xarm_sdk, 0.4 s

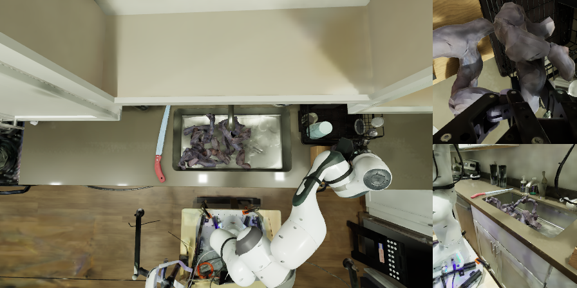R 517 -529 252, 37 -37 -85, 88 -15 45, 27. Camera 420 54 1150, 9 6 -99, 5 -100 -6
arm.set_servo_cartesian([517.5, -528.8, 252.2, 152.2, 15.8, 71.9])
arm.set_gripper_position(266)

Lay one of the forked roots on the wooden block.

arm.set_servo_cartesian([515.4, -523.5, 247.5, 152.4, 15.1, 72.5])
arm.set_gripper_position(0)
